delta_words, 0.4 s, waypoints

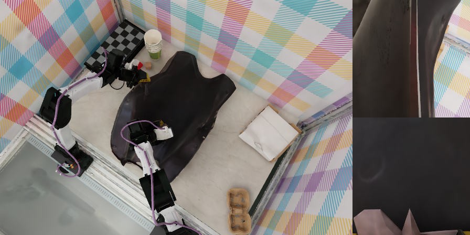R -61 1225 315, 54 68 50, 32 38 -87, 49. L -133 1119 523, 89 45 -5, 44 -83 33, 9. Camera 1293, 0 96 29, 100 0 0

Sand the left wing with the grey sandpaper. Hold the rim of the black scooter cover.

R right 3 up 9 away 7 tipaway 4 cw 1 close 42 L right 0 close 9
